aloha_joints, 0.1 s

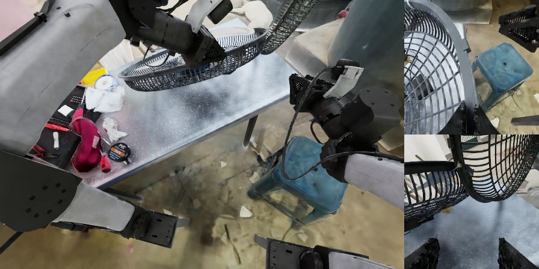R joints 1 89 32 51 -25 21, 426 -151 187, 90 43 -10, 36 -85 -38, 48. L joints -10 96 96 -52 38 30, 394 53 277, 36 -69 -63, -84 -53 11, 8. Camera 57 -2 557, 42 18 -89, 20 -97 -10
[-0.176, 1.682, 1.678, -0.912, 0.666, 0.529, 0.08, 0.021, 1.555, 0.565, 0.893, -0.431, 0.364, 0.51]

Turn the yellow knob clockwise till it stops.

[-0.149, 1.604, 1.435, -0.683, 0.689, 0.674, 0.00, -0.035, 1.414, 0.499, 0.594, -0.462, 0.296, 0.52]
